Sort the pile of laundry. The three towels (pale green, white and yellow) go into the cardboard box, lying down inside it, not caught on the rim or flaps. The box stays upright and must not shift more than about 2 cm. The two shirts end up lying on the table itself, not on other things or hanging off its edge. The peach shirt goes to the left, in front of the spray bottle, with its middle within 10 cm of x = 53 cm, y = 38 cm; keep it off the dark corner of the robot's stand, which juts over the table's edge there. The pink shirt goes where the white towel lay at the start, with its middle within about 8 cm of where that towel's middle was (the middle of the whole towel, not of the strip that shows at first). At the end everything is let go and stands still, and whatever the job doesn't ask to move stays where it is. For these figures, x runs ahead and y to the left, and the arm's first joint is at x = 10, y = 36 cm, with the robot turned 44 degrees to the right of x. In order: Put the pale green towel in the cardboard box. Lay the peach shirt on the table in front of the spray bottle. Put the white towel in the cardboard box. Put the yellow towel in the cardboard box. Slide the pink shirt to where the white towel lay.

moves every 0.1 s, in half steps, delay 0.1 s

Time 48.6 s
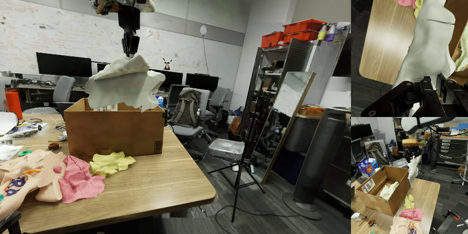C516 R453494399501600502444499583009e433424278

R486496495496496504491
R491496498
hold
hold
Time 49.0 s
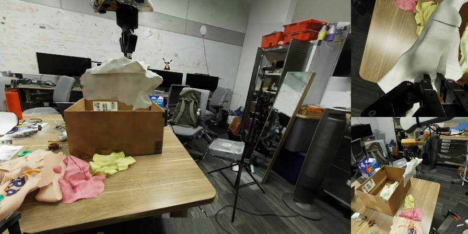C516 R451493398500600500443500582009e434425278

hold
hold
hold
hold
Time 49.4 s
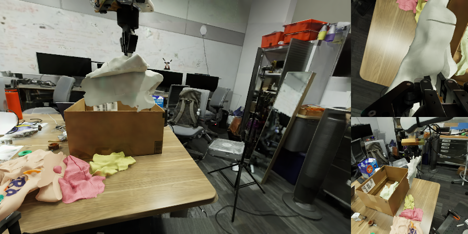C516 R451493398500600500443500582009e434425279

hold
hold
hold
hold
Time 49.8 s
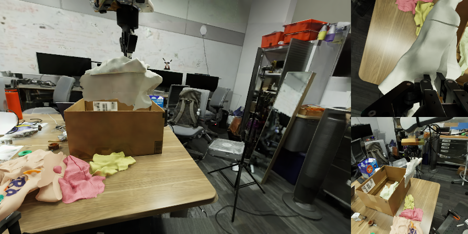C516 R451493398499600500442499582009e434425279

hold
hold
hold
hold
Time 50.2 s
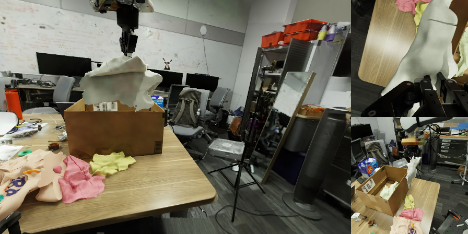C516 R451493398499600500442499582009e434425279

hold
hold
hold
hold
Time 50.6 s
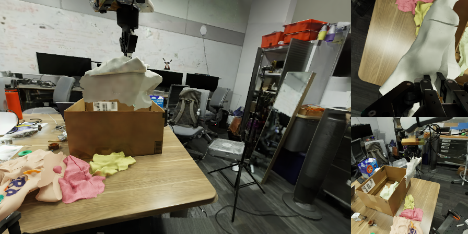C516 R451493398499600500442499582009e434425279

hold
hold
hold
hold
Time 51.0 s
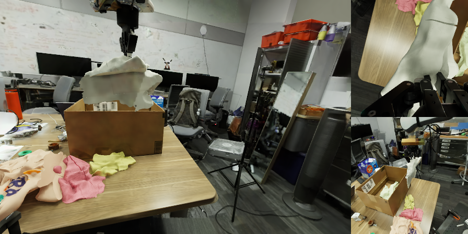C516 R451493398499600500442499582009e434425278

hold
hold
hold
hold
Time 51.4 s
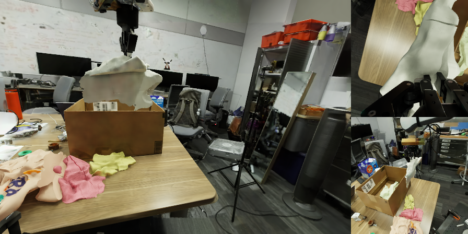C516 R451493398499600500442499582009e434425278

hold
hold
hold
hold
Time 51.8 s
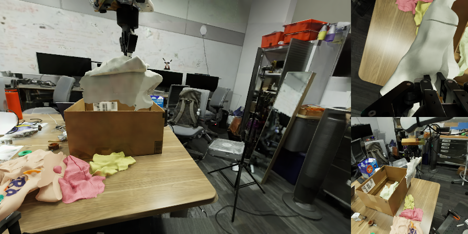C516 R451493398499600500442499582009e434425278

hold
hold
hold
hold
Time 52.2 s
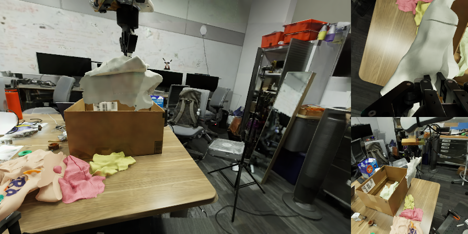C516 R451493398499600500442499582009e434425278

hold
hold
hold
hold
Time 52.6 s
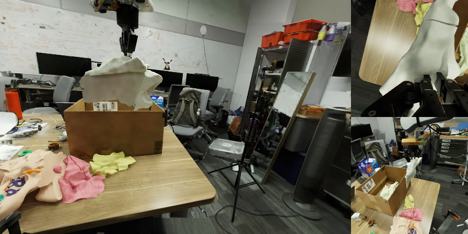C516 R451493398499600500442499582009e434425278

hold
hold
hold
hold
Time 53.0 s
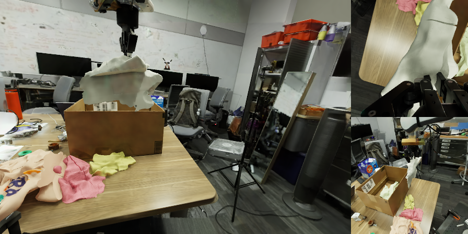C516 R451493398499600500442499582009e434425278

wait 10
R489498530506502500491
R478496558511502502491
R460492601520504502491
R446490637526506504491
R439486666530508506491
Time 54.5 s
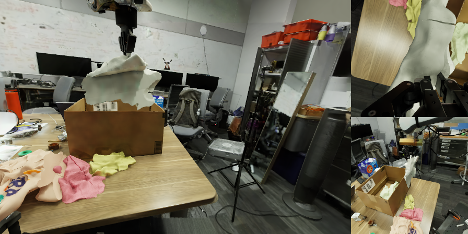C516 R447492407499599510442491581009e436425281

R437486683534508507491
R436486693534510510491
R437486696534510510491
R437486699534510510491
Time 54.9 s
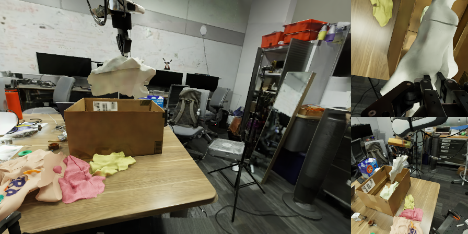C516 R437489431499596529443475579009e442430292

R438488700536510511491
R441504700537510512491
R443518701540512512491
R448552693539512511491
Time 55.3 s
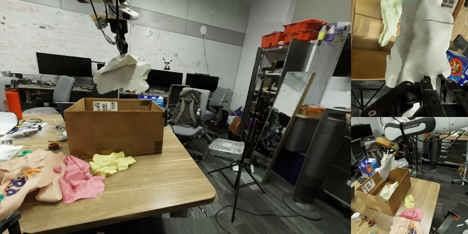C516 R427486457496587548446458572009e445439307

R449580683536512511491
R457622655519510509491
R466650633503508506491
R478670602492508503491
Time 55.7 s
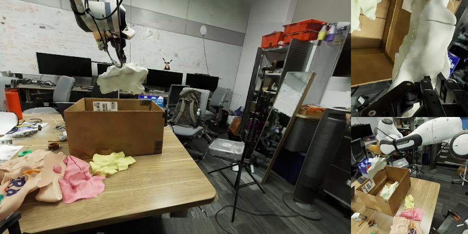C516 R419497475495581559448447567009e444450320

R490680580487508502491
R500690557486510501491
R506694541484510499491
R509696529486508498491
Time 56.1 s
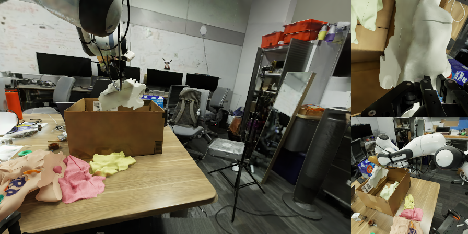C516 R416526485494584553449451571009e441468333

R507696525487508499491
R508690512486508498491
R513686501484506497491
R521662471470506494491
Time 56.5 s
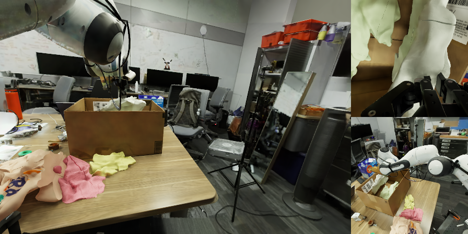C516 R417552484494589546450458575009e440480338

R531640445459504492491
R538622422450504493491
R539612409449504494491
R535614410455504497491
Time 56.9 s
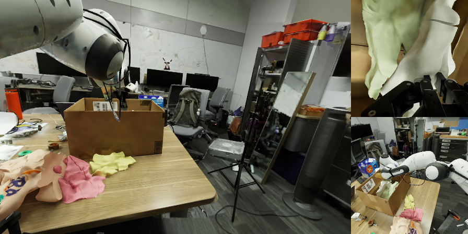C516 R421570475498596527449476583009e439488340

R531624412459504498491
R526618426466504499491
R522606437470502500491
R513576455479502500540
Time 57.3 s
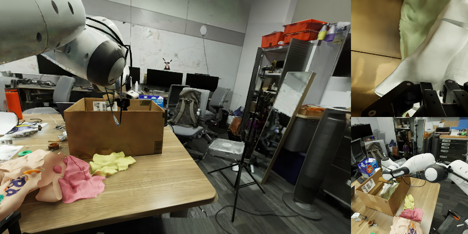C516 R425584465499599512449490585009e440491340

R508550473486502501540
R505532483489504501540
R504524487492504500540
R504522487492504500531
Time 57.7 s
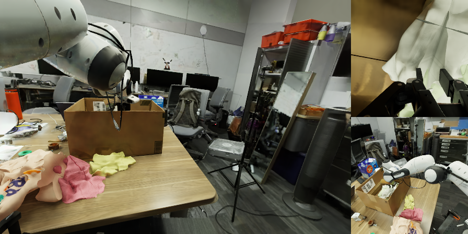C516 R426587463499600509449492586035e440493341

R501524487492504500522
R501524490493502499514
R498518496497502500505
R497510500
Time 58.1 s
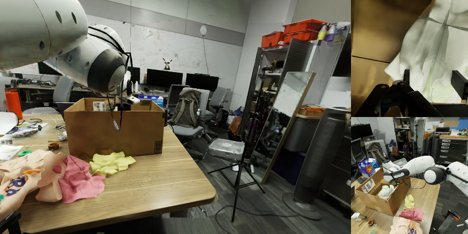C516 R426590461499600505450495586057e440495341

hold
R501496501
R500494500
R500496500
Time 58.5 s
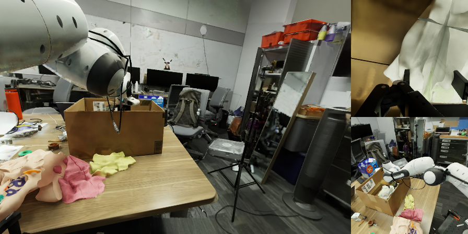C516 R426590461499600506450495586057e439496341

hold
hold
hold
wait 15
R503472494
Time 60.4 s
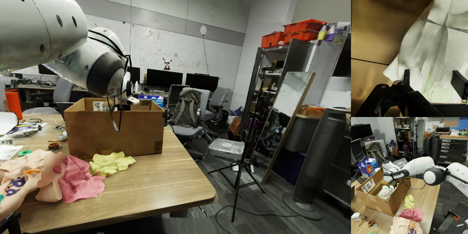C516 R426590461499600505450495587057e440495341

R504442490
R505396486499500499500
R503360479
R504334466
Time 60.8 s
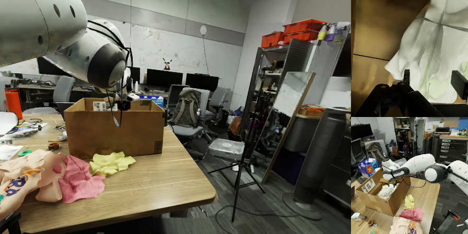C516 R426582461500600506450494587057e441489340

R502324456494500500500
R504328436493500502500
R504336423493500505500
R510356396493500505500
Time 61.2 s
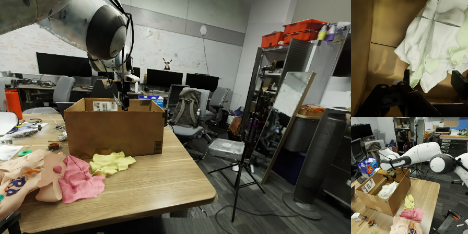C516 R428552457501600506450495587057e443470333

R516372372493500505500
R523404343492500503500
R528428323493500502500
R530462312
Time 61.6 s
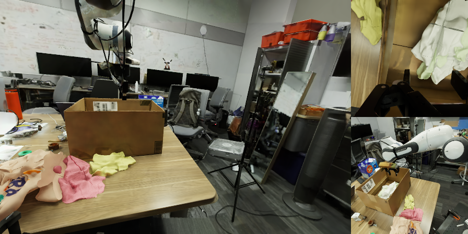C516 R431535439501600502451498587057e447451319

R531486307
R530522312
R527548320503496503500
R518586355
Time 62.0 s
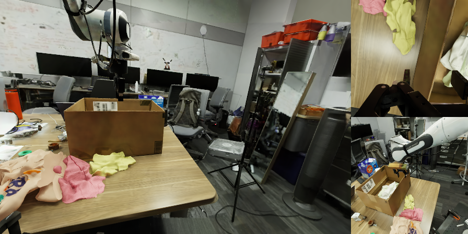C516 R436537412501600499452501588057e446435301

R510612388506496503500
R495634437507496504493
R486646477506494505493
R484640515507496504492
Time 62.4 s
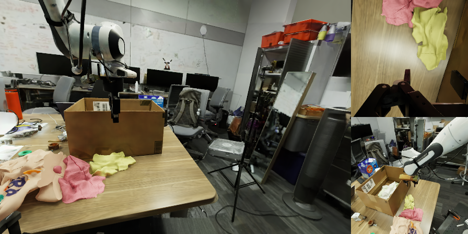C516 R438558393502600497452503588050e444431294

R480636544506496505500
R475612558507498507500
R476592562507498507500e523558585
R481552563509498505500e510544563
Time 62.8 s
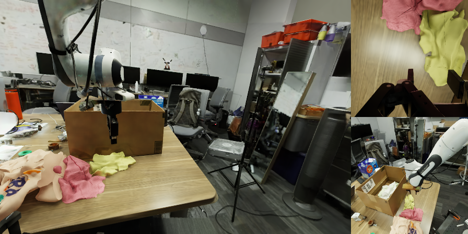C516 R437575391501600497451504587048e448435301

R486522563507498504500
R489500563509498502500
R492492560507498501500
R492492557507498501500
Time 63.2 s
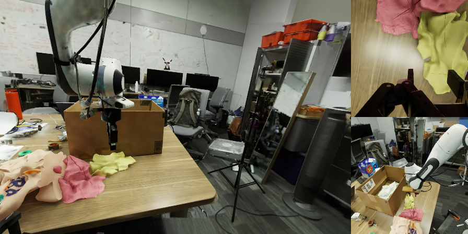C516 R436580392500600497451503587048e449438306

R492494554507498501500
R493496547506500503500
R496498537
R500500524
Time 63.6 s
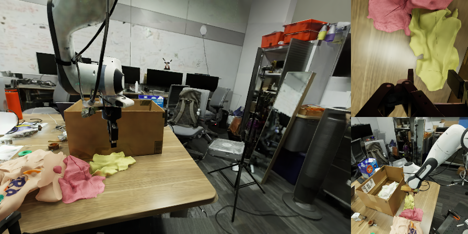C516 R435579397500600499451501587048e449440307

R502500513
hold
hold
R500496497
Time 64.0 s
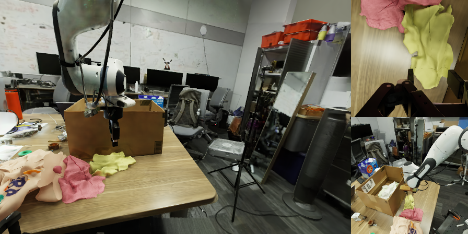C516 R435580399499600500451500587048e450441309

R498496496
R498496496
R500496494
R501496496
R501496496
R501496496
R501496496
R500530494501496499500
R498562493
R497598494500494500500
R493626496
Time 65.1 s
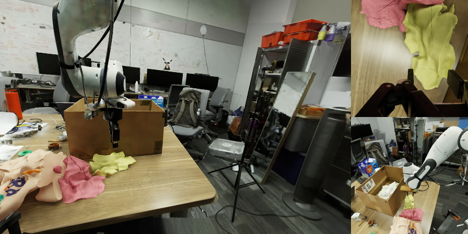C516 R436584398500600500449500586048e450443311

R493630502
R493626507
R495610514
R497596519
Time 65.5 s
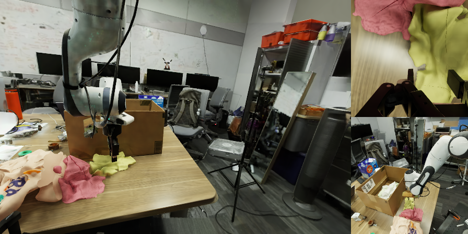C516 R435599396499600499448500585048e452449317

R501568511501500499460
R506544503501500499460
R506526503501502499460
R506514505501502499463
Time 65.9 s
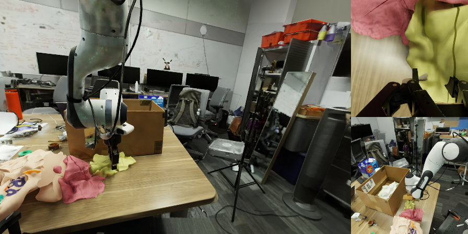C516 R435607396499600499447500585032e452455322

R503512506500502500472
R502512504500502500480
R502512504500502500481
R502512504500502500481
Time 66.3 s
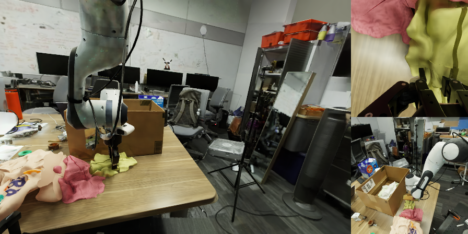C516 R435608396499600500447500585019e452455322

R502512504
R502510504
R500510503
R500508503
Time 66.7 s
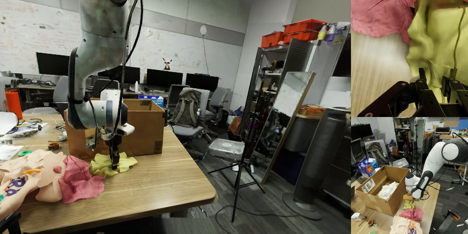C516 R436608396500600500448500585019e452456323

R499508501
R499508501
R500508500
R500506500
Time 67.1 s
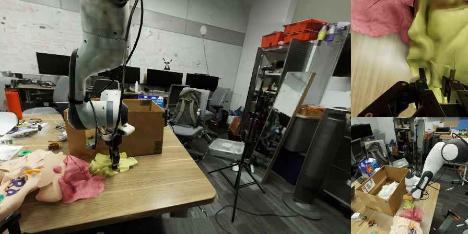C516 R436608397500600500448500585019e452456323

R499506499
R499506499
R499506499
R499506499
R499506499
R499506499
R499506499
R500474497
R500442497
R498390496
R498340490
R500300479
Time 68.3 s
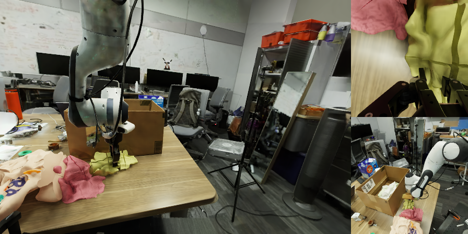C516 R435602400499600502449498586019e452452319

R502278464
R503274449494496497490
R503278440494496497490
R502284435494496497490
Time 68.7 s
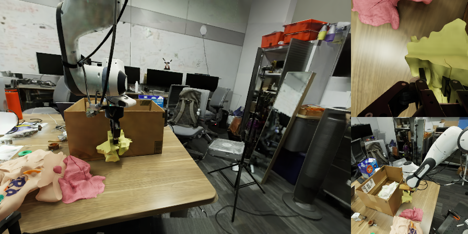C516 R435576402498600502450497587019e450440307

R501290433494496497490
R498294434494496497490
R497298435494496497490
R493310442496496499490
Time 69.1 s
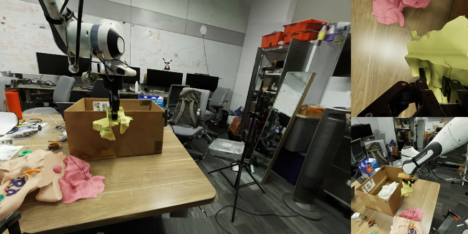C516 R436543399500600502452498588019e440428289

R490320448497496500490
R489356452496494502490
R488388457494494503490
R488432462494494503490
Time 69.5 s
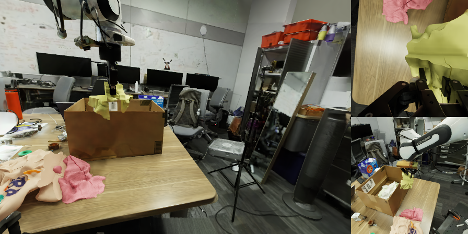C516 R436519396502600503452499588019e432425278

R488464468495494506490
R489484471495494506490
R489490471495494506490
R489490471495494506490
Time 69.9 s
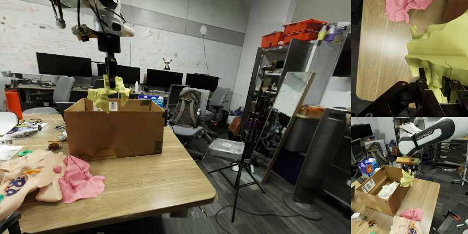C516 R437516396502600502453499588019e431424276

R486490471495494506490
R489490477496494504490
R492490482
R495494488
